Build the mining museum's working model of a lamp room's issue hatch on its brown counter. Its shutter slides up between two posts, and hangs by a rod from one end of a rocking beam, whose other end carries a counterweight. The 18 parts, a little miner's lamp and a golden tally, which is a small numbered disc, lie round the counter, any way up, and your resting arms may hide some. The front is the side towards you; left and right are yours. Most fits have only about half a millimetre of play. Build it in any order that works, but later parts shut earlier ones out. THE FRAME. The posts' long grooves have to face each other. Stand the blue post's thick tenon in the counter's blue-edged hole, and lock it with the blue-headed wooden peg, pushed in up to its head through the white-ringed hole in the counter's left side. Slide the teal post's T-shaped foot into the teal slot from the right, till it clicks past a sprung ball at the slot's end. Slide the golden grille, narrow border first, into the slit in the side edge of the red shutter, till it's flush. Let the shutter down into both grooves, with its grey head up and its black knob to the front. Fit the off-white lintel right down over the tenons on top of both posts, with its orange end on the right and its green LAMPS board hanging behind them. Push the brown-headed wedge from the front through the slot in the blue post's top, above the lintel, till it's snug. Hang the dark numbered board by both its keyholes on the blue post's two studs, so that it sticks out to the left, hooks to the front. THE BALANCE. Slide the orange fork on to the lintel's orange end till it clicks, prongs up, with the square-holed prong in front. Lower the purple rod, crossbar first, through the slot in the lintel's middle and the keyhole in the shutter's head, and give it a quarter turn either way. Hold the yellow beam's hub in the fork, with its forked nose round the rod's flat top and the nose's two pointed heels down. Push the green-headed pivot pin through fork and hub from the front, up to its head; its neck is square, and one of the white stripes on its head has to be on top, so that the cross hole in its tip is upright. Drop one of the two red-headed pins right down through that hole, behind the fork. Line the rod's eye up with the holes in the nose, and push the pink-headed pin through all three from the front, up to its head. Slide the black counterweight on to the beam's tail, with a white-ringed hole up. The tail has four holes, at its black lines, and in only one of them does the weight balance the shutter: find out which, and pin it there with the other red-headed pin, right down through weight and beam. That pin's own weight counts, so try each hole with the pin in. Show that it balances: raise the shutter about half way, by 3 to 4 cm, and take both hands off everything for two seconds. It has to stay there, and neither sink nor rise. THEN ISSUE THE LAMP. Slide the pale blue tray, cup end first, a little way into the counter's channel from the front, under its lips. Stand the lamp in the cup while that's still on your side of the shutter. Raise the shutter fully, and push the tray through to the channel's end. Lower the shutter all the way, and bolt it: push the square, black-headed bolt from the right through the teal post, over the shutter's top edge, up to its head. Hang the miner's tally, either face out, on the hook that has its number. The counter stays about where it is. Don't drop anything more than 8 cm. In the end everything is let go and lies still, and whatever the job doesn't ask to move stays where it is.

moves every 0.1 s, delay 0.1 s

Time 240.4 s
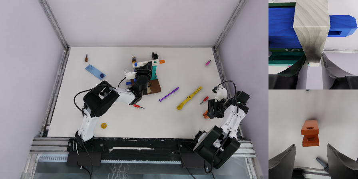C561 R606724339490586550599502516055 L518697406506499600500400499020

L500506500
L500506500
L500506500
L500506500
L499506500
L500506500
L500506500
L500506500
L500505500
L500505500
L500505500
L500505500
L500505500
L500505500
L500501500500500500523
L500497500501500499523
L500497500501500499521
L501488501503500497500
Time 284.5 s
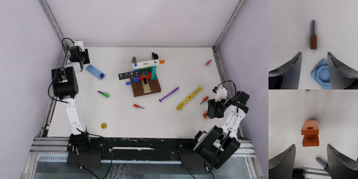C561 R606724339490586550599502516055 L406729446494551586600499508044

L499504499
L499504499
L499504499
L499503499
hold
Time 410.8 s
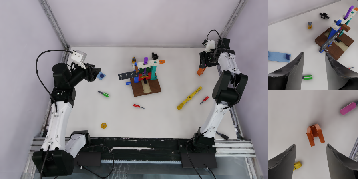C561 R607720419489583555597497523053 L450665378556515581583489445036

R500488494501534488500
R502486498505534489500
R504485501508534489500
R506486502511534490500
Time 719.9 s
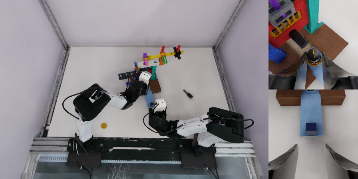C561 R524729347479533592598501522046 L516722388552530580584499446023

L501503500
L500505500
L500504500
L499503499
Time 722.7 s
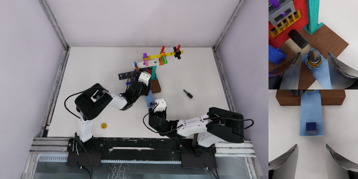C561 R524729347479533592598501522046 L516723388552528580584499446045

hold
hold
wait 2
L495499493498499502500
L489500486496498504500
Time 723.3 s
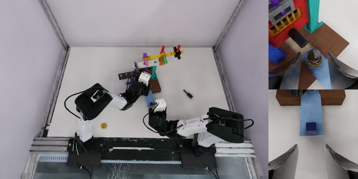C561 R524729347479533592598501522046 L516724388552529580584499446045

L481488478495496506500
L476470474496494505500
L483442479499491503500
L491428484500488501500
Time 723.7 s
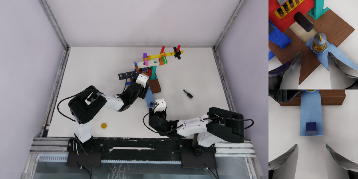C561 R524729347479533592598501522046 L510723383548537579585501448045

L494425490500483502500
L493423495499479502500
L497431497500481501500
L500439498501484499500
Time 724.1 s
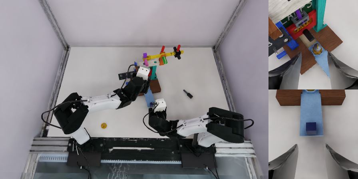C561 R524729347479533592598501522046 L511697381537535586592501460045

L505446498502488498496
L509447499503490496500
L509444501503484497500
L508445503502478498500
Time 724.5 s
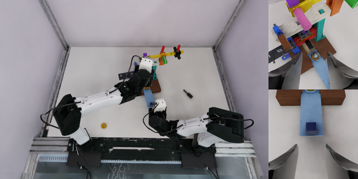C561 R524729347479533592598501522046 L513682381531532589595498467042

L502457508501473500500
L493470510500470501500
L484490515500470503500
L481499517501473503500
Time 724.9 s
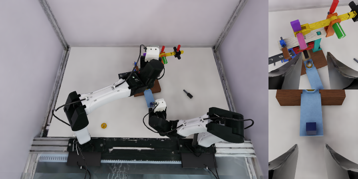C561 R524729347479533592598501522046 L518667385514529595599494487042

L482504515501477502500
L483501513502481502500
L486496512503484500500
L486493511504486500500
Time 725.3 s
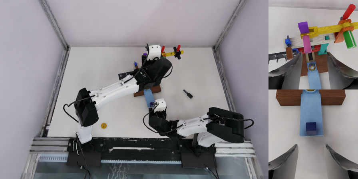C561 R524729347479533592598501522046 L517670389497530595600497505042

L487493511504487499500
L488495511504488500500
L490495510504488500500
L490495510504489500500
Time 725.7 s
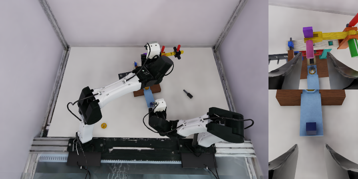C561 R524729347479533592598501522046 L515671392489529595599495513042

L491494507503490500500
L491493504503492501500
L492491502503494501500
L492492501503495501500
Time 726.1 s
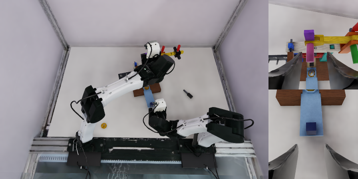C561 R524729347479533592598501522046 L514672394485529595598494518042

L493492501503495501500
L493492501503495501500
L494492501502496501500
L496494501502497501500
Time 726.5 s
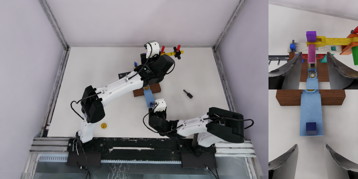C561 R524729347479533592598501522046 L513670394482527595598495520042

L498498500
L499502500
L501503500
L501503500
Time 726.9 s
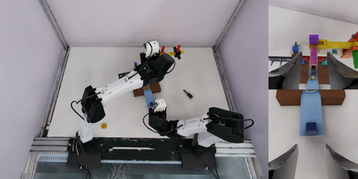C561 R524729347479533592598501522046 L512669394480525595597495522042

L501503500
L501502499
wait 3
L501501505500501499500
L502501510500502499500
L501503516
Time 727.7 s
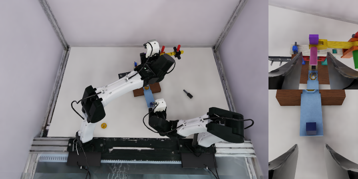C561 R524729347479533592598501522046 L512669395480525595597495523042

L500505520500503499500
L502506516499503500500
L503507513499504500500
L504508510499504501500
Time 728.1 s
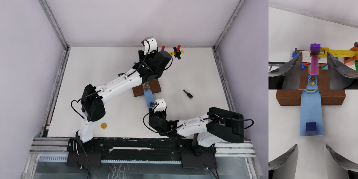C561 R524729347479533592598501522046 L510669400478525594597493524042

L504507511499504501500
L504507509499504501500
L502506509499503500500
L501507509498503501500
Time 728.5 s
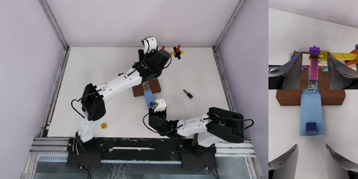C561 R524729347479533592598501522046 L510670402479525595597494523042

L501508509498503501500
L503508507498503501500
L504506505499503500500
L505504503499503500500
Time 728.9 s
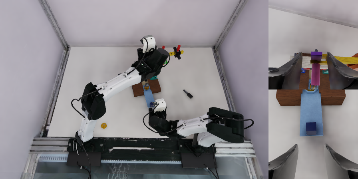C561 R524729347479533592598501522046 L509672404479525594597494524042

L505503502499503500500
L505503502499503500500
L505503502499503500500
L504503502
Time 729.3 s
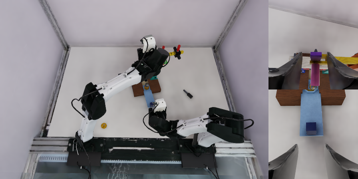C561 R524729347479533592598501522046 L509672404479526594597494523042

L503502501
hold
hold
L500501500500500500460
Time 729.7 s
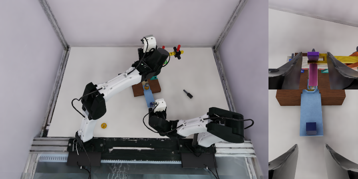C561 R524729347479533592598501522046 L510672404481526595598494521042

L499500500500500500460
L499500500500499500475
L499499499500499500482
L500499499500500500482
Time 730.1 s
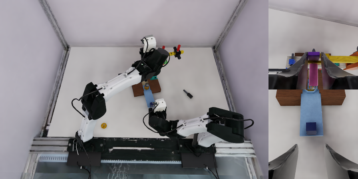C561 R524729347479533592598501522046 L510672404481526595598494521020

L500499499500500500482
hold
L499498499499500501490
L497496498498500502490
L498492497498500503490
L500487497498500504490
L501483497498500504490
L501480498499500504490
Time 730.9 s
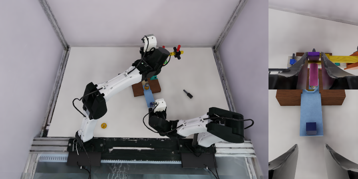C561 R524729347479533592598501522046 L511672405481528594598497521020

L500479499500500503490
L501478499
L501480499
L502482499501499502490
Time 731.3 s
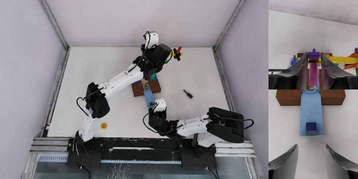C561 R524729347479533592598501522046 L511668405480528594598499521020

L502485499
L503486499
L502488498
L502489498
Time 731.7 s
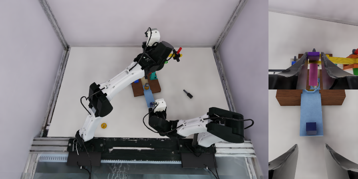C561 R524729347479533592598501522046 L512665406480529594598501521020

L501489497503499499490
L501489497503499499490
L501489497503499499490
L501489497503499499490
L501490497503499499490
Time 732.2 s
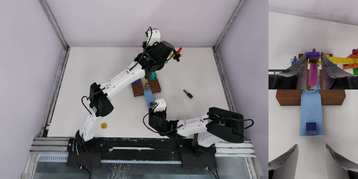C561 R524729347479533592598501522046 L512665406480529593598502521020

L501490497503499499490
L501493498
L501495500
L500496501
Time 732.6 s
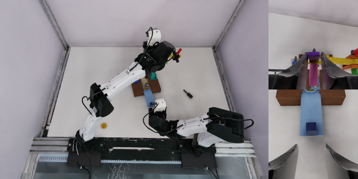C561 R524729347479533592598501522046 L512664405479527594598502522020

L500497501
L500498501
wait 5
L499499500500500500490
L499500499499500502490
L500498500
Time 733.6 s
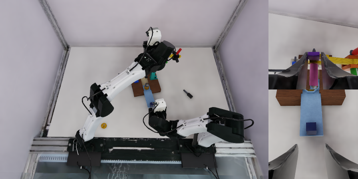C561 R524729347479533592598501522046 L513663405479527594598501522020

L502497500500500501490
hold
hold
hold
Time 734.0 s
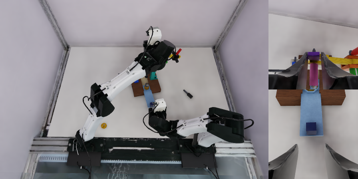C561 R524729347479533592598501522046 L513662405479527594598502521020

hold
R497499504500499501500
R494498508501498502500
R492500511501498502500
R492501514501498502500
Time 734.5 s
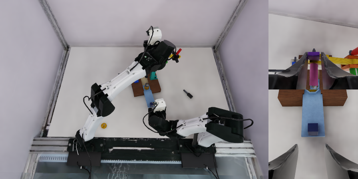C561 R523729348478533592597502523046 L513662405479527594598502521020

R494503516
R494502517
R494500514
R494500512
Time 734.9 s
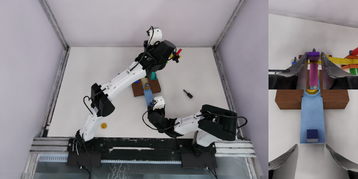C561 R522731352478533592597501523046 L513662405479527594598502521020

R494499511
R495499511
R495499509500499501500
R496499508
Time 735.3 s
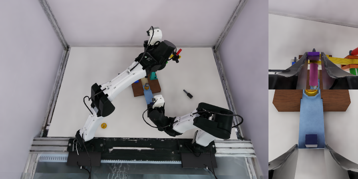C561 R522733355477533592597501523046 L513662405479527594598502521020

R497500509500500501500
R500502510500501500500
R499501508
R498499506
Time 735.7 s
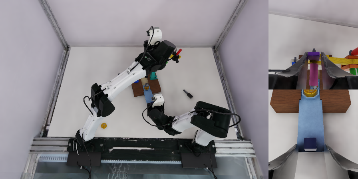C561 R522734357478534592597501523046 L513662405479527594598502521020

R497497504
R498497504
R498498503
R498498503
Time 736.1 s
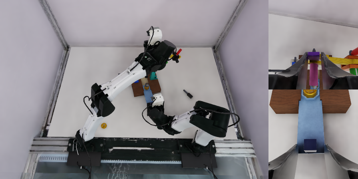C561 R522734357478533592597501523046 L513662405479527594598502521020

R498498503
R498499502
hold
hold
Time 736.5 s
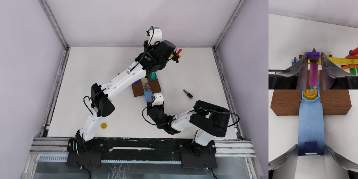C561 R521733358478533592597502523046 L513662405479527594598502521020

hold
hold
R500500500500500500460
R500500500500500500460
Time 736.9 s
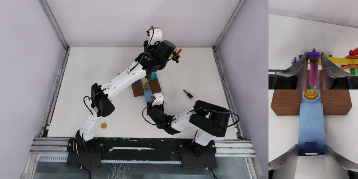C561 R521733358478533592597502523034 L513662405479527594598502521020

R500500500500500500467
R500500500500500500481
R500500500500500500481
R500500500500500500481
R500498502
R499497503501501501490
R498496504
